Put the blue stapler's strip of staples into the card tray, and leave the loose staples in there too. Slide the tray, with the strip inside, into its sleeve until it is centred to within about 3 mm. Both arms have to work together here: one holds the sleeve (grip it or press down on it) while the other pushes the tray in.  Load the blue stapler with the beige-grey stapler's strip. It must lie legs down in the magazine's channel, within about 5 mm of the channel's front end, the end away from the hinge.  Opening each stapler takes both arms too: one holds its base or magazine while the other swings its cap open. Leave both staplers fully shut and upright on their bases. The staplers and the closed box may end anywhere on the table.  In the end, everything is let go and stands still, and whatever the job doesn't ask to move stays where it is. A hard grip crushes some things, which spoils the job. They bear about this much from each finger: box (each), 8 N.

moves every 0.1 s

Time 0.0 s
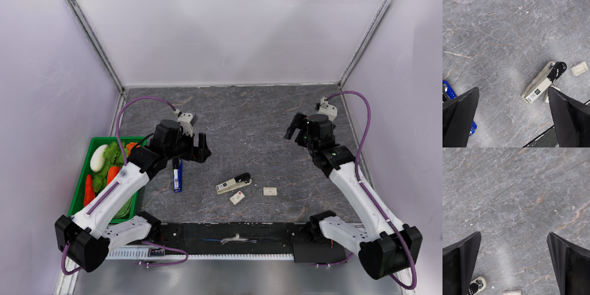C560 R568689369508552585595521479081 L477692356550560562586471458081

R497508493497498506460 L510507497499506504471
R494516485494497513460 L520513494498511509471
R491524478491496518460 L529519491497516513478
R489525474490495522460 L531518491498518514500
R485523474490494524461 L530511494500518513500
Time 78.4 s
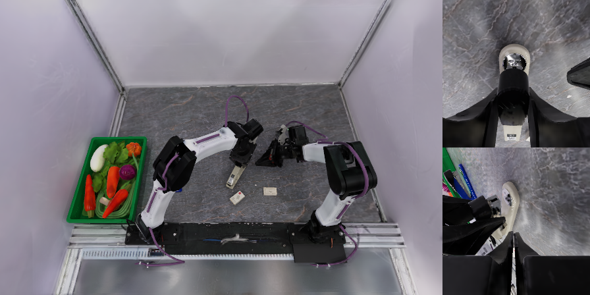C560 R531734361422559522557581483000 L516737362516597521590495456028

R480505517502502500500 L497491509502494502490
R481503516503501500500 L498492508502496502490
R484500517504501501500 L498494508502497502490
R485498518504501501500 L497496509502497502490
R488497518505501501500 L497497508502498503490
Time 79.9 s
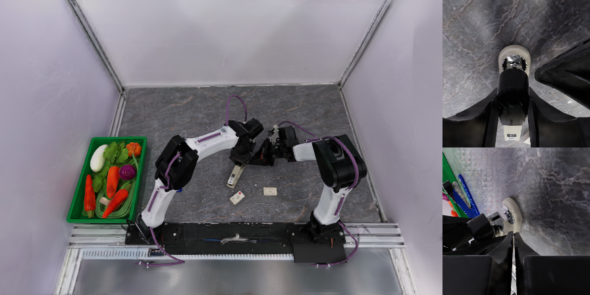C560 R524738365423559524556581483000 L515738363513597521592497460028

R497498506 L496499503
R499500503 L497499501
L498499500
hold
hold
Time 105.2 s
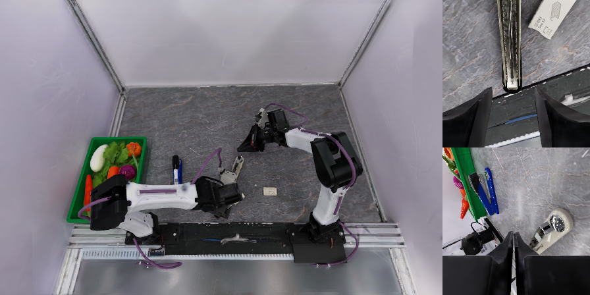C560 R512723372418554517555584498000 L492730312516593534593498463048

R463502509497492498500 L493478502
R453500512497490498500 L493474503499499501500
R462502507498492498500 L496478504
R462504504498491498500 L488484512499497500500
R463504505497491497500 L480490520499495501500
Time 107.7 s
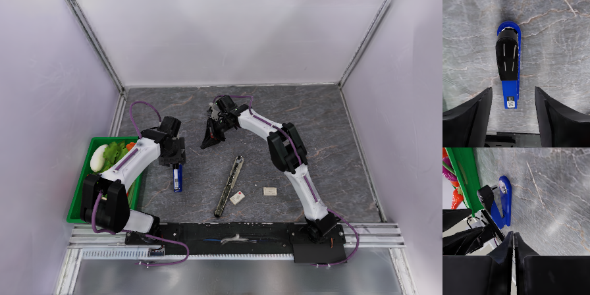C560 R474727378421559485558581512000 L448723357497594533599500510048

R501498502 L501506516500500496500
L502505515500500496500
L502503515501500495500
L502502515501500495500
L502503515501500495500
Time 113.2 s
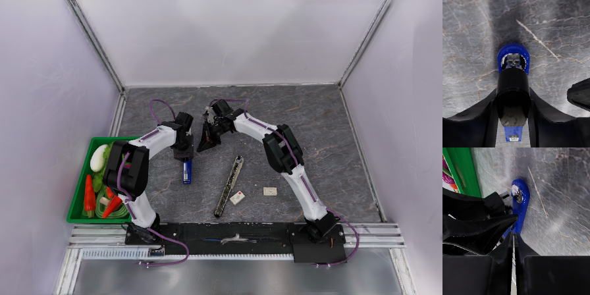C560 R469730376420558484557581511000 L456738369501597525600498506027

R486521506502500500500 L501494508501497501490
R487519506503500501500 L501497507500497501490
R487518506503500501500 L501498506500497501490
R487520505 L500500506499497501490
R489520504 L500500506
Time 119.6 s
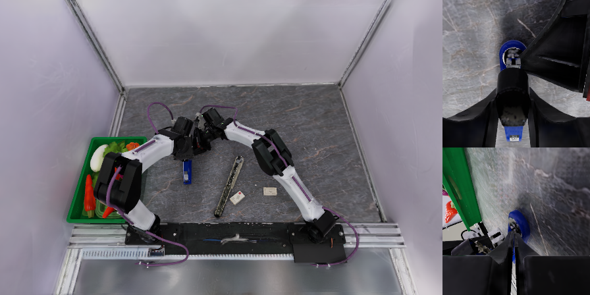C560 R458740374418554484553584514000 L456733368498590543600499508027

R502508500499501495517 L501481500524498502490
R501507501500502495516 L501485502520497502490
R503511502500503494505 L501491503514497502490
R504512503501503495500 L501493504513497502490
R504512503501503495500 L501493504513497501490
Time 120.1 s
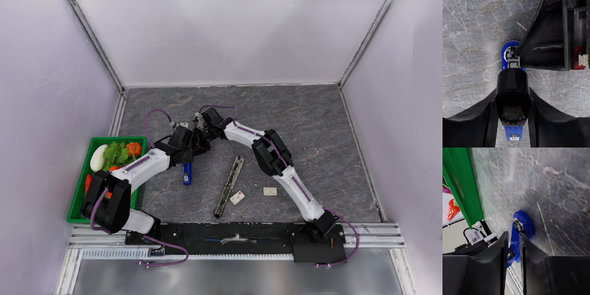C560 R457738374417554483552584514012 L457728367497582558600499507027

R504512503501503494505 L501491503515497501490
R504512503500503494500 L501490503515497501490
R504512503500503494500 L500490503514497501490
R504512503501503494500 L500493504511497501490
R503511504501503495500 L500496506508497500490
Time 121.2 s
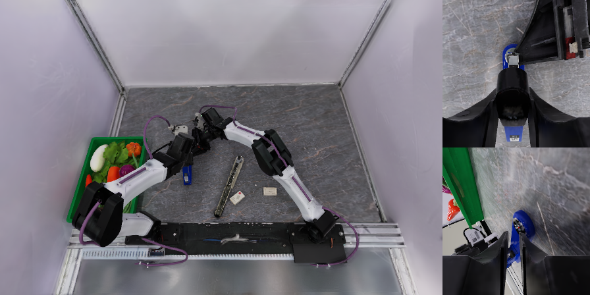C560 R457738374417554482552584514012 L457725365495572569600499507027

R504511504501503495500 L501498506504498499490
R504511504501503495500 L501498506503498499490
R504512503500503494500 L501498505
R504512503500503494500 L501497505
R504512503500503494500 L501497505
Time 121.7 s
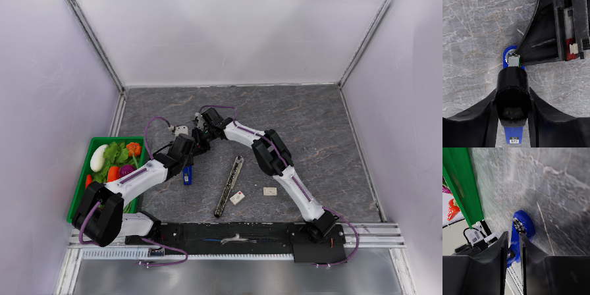C560 R457738374417554482552584514012 L457725365495571570600500508027

R504511504501503495500 L501497505
R503511504501503495500 L501497504
R504511504501503495500 L501497504
R504512503501503494500 L501497504
R504512503500503494500 L501497504
R504512503501503494500 L501497504
R504511503501503495500 L501490499501500499505
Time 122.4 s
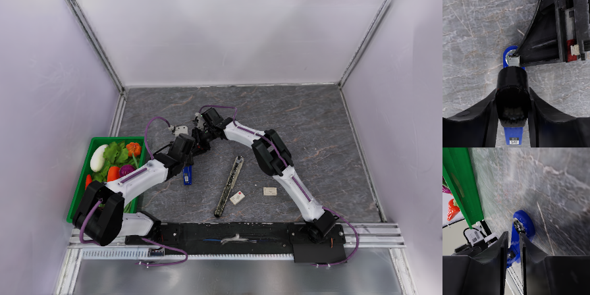C560 R457738374417554482552584514012 L457726366494571570600500509027

R504511504501503495500 L502483495
R504512503501503495500 L502478489499500499500
R504512503500503494500 L502473484
R504512503500503494500 L502471478497501499500
R504512503501503494500 L502473474496501500500
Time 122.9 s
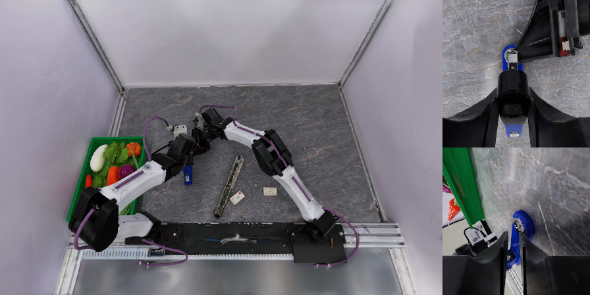C560 R457738374417553482552585513012 L457720364494570572599498510028

R504512504501503494500 L501478470494501500500
R504512504501503494500 L500482467493502500500
R504513504501503494500 L500486463491502500500
R504513505502503494500 L500489460489503500500
R504513505502503494500 L500493457487503501500
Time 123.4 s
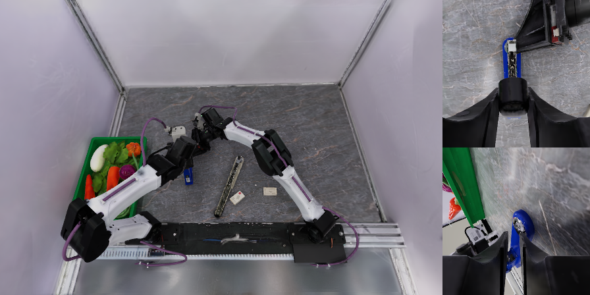C560 R457738373417553481551585513012 L458714358493569572599497512028

R504513505502503494500 L500496455485504501500
R504513506502503494500 L499499452483504501500
R504513506502503494500 L498501451482504501500
R504512507503504495500 L498504449481504500500
R503512509503504495500 L498507447480504500500
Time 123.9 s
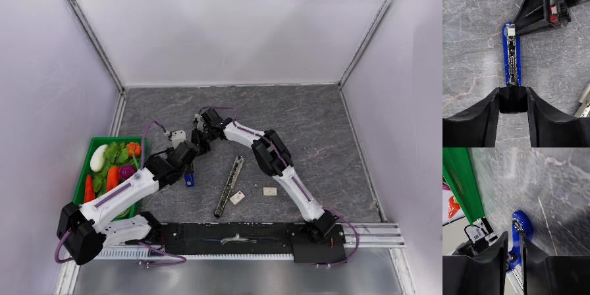C560 R457738372418553480552585512013 L459711349493573568599497513028

R503512510504504495500 L498510445479505500500
R503512510504504495500 L497513443477505501500
R503512510504504495500 L497517442475505501505
R504512511504505495500 L496521440474505501500
R503512511504505495500 L496526438473506502500
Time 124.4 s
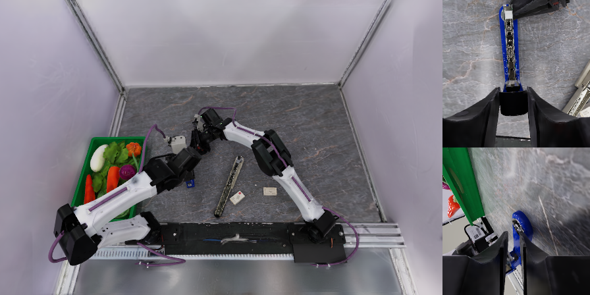C560 R457738372418553479552585512013 L461710342495576565599495514029

R503512511504505495500 L495530436472506502500
R504512511504505495500 L493536435472506503500
R504512512504505495500 L491541434471505503500
R504512512504505495500 L489540439472505504505
R504512511504505495500 L488545438470504505500
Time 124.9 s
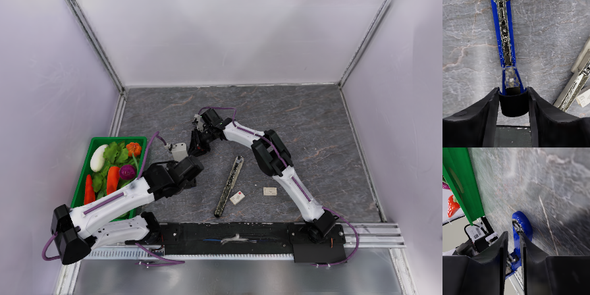C560 R457738372418553479552585512013 L463712336500577564599491512031

R504512512504505495500 L487550437468504506500
R504512512504505495500 L486548440469505507500
R504512511504505495500 L483545444470505508505
R504512511504505495500 L481551444470505510500
R504512511504505495500 L481550445470505510500
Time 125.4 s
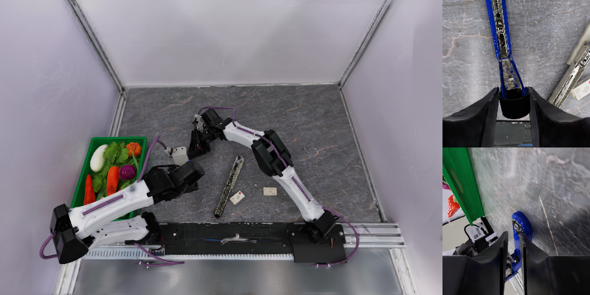C560 R457738372418553479552585512013 L466714332504579561598486512032

R504512511504505495500 L480549447470505511500
R504512511504505495500 L477551449472504512500
R504512511503505495500 L500500500500500500500
R504512511503505495500 L500500500500500500500
R504512511503505495500 L499499500500500500505
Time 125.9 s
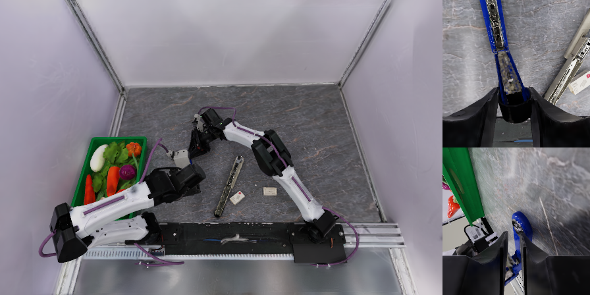C560 R457738372418553480552585512013 L467716331506580560598483512033

R504512510503505495500 L500501498
R504512510503505495500 L499502498
R504512510503505495500 L499501498498502502500
R504512510503505495500 L499503494496497506500
R504512510503505495500 L500504490493492511500
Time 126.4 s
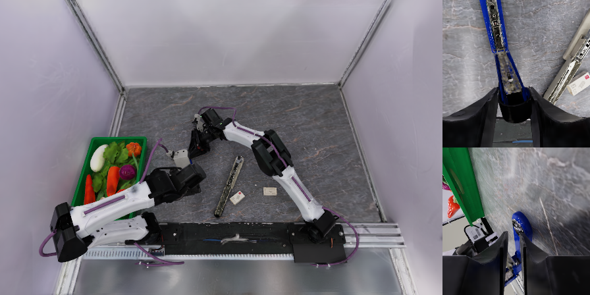C560 R457738372418553480552585513013 L468716331505580560598483514033

R505512510503505495500 L499504487491486515500
R505512510503504495500 L495504482489484518500
R505512509502504494500 L487508475487488515500
R505512509502504494500 L479512469486492512500
R505512509502505494500 L475515465484496510500
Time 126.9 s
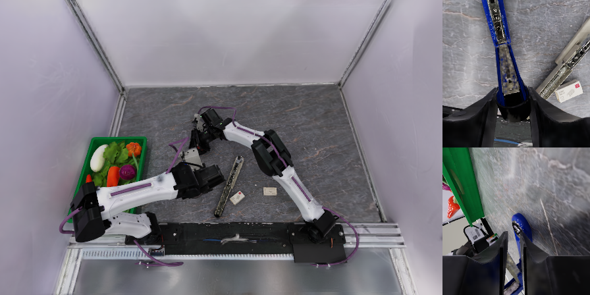C560 R457738372418553480552585513013 L475717330493582557595489528032

R505512509502505494500 L476519461482498510500
R505512510502505494500 L477524459480500510500
R505512509502504494500 L477529456478501510500
R505512510502505494500 L477533455478501510500
R505512510502505494500 L475536458479501511500
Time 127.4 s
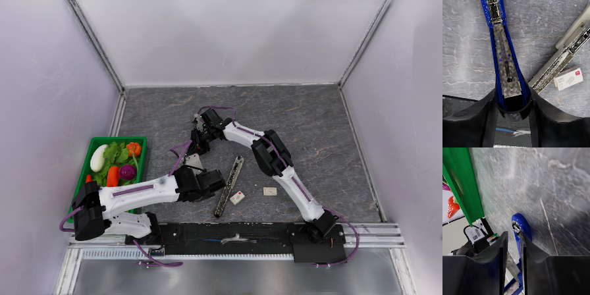C560 R457738372418553480552585513013 L478720324498587549594486530030

R505512510502504495500 L471537462482501513505
R505512509502504494500 L467538466485501515500
R505512509502504494500 L465537469487501516505
R505512509502504494500 L464535472489501516505
R505511509502504495500 L463533476490501517500
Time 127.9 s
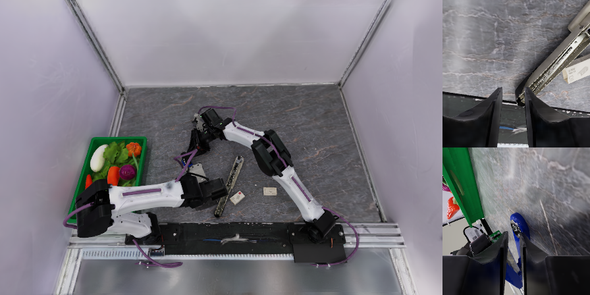C560 R457738372418554481552584513013 L481729319501591542594485530023

R505511509502504495500 L500500500500500500505
R505511509502504495500 L500500500
R506512508502504495500 L496497499500500501505
R506512508502504495500 L482504493498501508505
R506512508502504495500 L471508491496501513500
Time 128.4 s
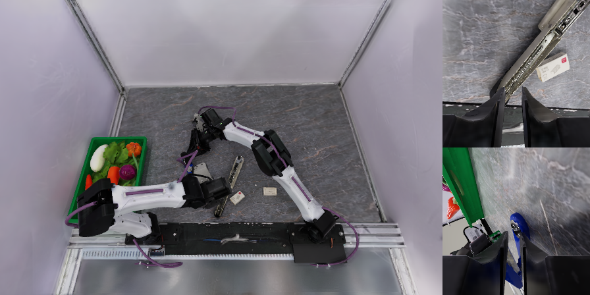C560 R457738372418554481552584513013 L489729321512588545591471531016

R506512508502504495500 L467509489495502515505
R506512508502504495500 L465510489495502516500
R506512508502504495500 L464510488495502516505
R506512508502504495500 L464510488495502516505
R506512508502504495500 L465510488495502516500
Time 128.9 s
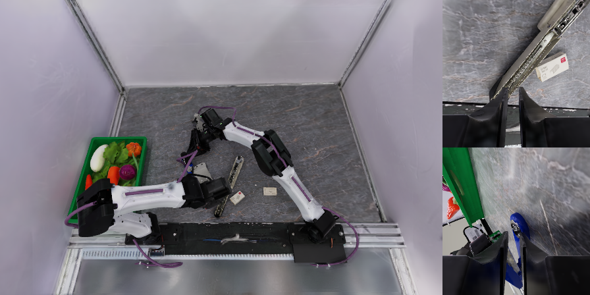C560 R457738372418554481552584513013 L489729321512588545591472531009

R506512508502504495500 L467510489495502515505
R506512508502504495500 L470510489496502514500
R506512508502504495500 L474508491496501512505
R506512508502504495500 L479507492497500510505
R506512508502504495500 L484505495498500507500
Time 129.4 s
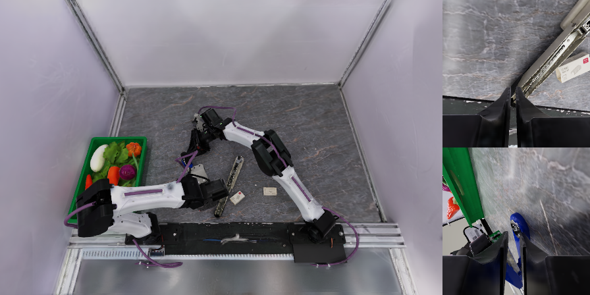C560 R457738372418554481552584513013 L484730319505590543593481530003

R506512508502504495500 L490503497498500504505
R506512508502504495500 L494502499
R506512508502504495500 L499500500500500501505
R506512508502504495500
R506512508502504495500 L503499500
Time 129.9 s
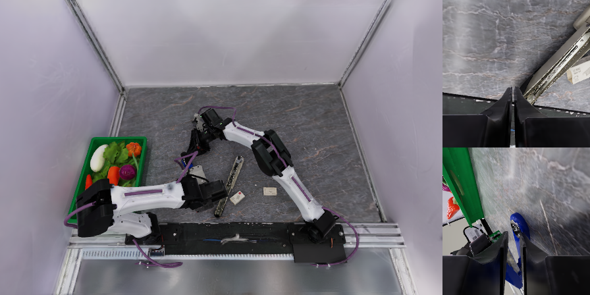C560 R457738372418554481552584513013 L481731318501591541594486530000

R506512508502504495500 L503499501
R507513509502504495487 L504486502500499499540
R508513509502504495487 L505473502500499499540
R509513509502504495492 L505463507500499499540
R509510508501503496500 L503459511500499499514
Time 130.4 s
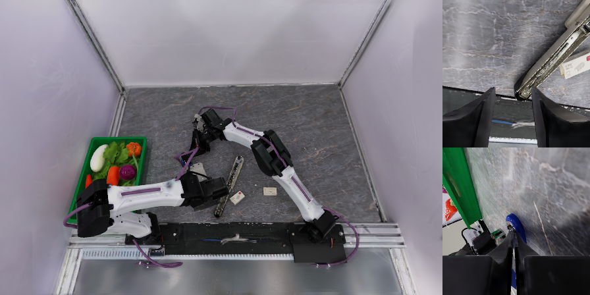C560 R457740373418555482553584513000 L481727318500591541594486530041

R509510508501503496500 L492470522499498501511
R509510508501503496500 L481481531498497503500
R509509508501503496500 L477489533497498504500
R513509509501503496500 L479491534497499503500
R518509510502503496500 L483490536497501501500
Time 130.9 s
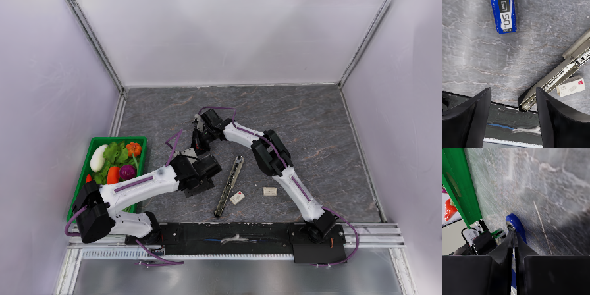C560 R457740373418554482553584513000 L473720330493592540592490538051

R521508510501503496500 L485491538498501501500
R526506512502503495500 L485493541497501501500
R531504511501503494500 L486494542498502501500
R535502512500503494500 L488494544498502500500
R539500513500503494500 L488493545499502499500
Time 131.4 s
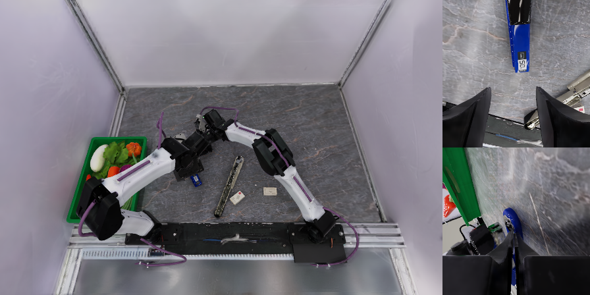C560 R459740372418553481552584514000 L464719342487593535591497542051

R539497515501504494500 L488493547500502499500
R535486517502503497500 L488493547500501499500
R536480517502504497500 L488494546501501499500
R534475519502503498500 L490495543501501499500
R531471519503504498500 L492496537501501499500
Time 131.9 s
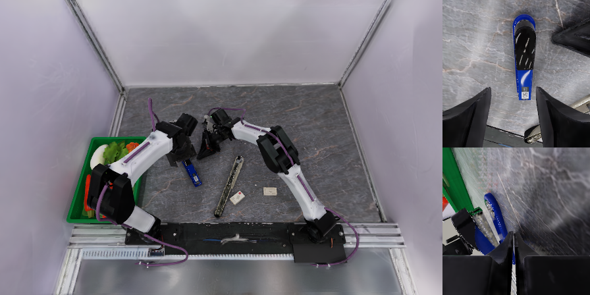C560 R468742373420557480555582512000 L456718357482594530589502545051

R527468519504503499500 L494496533
R520468517505503500500 L499496525502501498500
R518465517505503502500 L501500518502501498500
R517462517505503503500 L503503515501501498500
R517459517505503504500 L503506514
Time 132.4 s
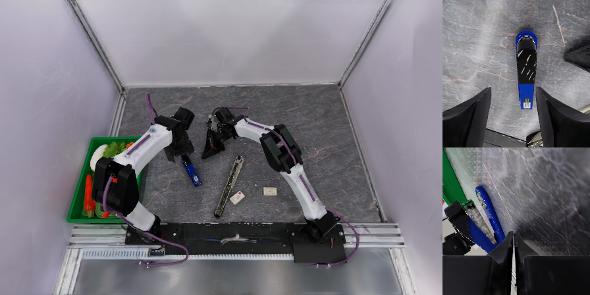C560 R474742373423560480560580510000 L453719362480594528589506544051

R516457518505502504500 L502507514
R515455518506502505500 L502506514502499497500
R513453519507502506500 L502507513502499497500
R512451519507502506500 L502509511500499498500
R510451520508502507500 L502509510
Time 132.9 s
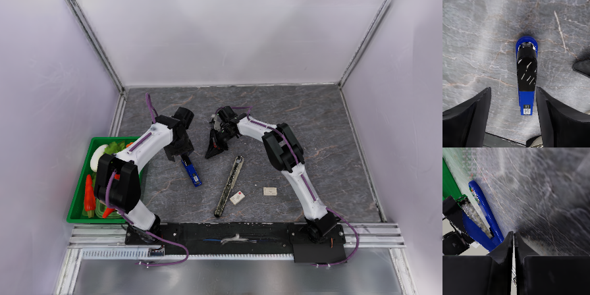C560 R477742374424562479562578509000 L452721364480594527589506545051

R508451519508502507500 L503506509
R505451519508502508500 L503503509502500497500
R504451518508502508500 L503502509502500497500
R503451518508502509500 L503502509502500497500
R503451519508502509500 L503502508502500497500
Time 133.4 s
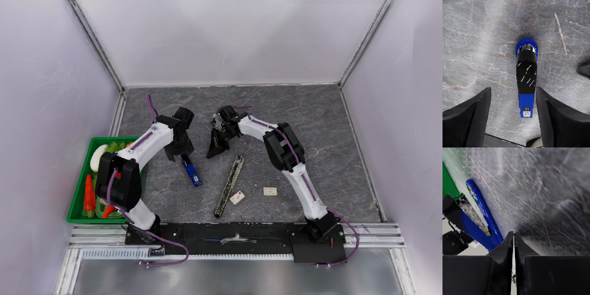C560 R479741374425563480563577509000 L452722365480594527589506545051

R501452517507502509500 L503501507502500497500
R498456513507501508500 L503501505
R494464506505499507500 L502501502
R492476501503498506500
R493488499501498504500
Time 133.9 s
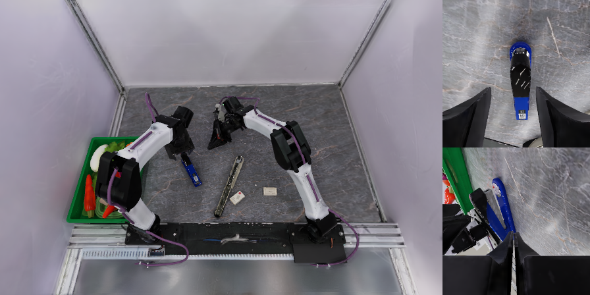C560 R481731379421560486559580512000 L453723366482594529589503545051

R495496499
R496499500
R497500501
R498501500
R499503499
